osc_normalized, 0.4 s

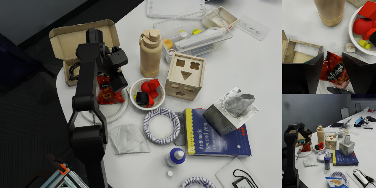R 398 346 108, 42 -4 -91, -36 -93 -12, 39. Camera 156 3 761, 32 29 -90, 66 -75 0

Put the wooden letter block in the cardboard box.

[-0.074, -0.248, -0.146, -0.021, 0.043, -0.520, 0.07]
